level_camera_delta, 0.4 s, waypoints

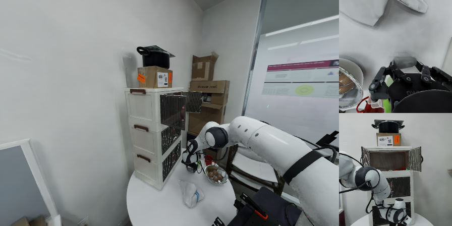R 198 808 793, 2 100 5, -82 -1 57, 73. Camera 831, 0 26 96, 100 2 0

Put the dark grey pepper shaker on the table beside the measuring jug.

R499502503500501498460
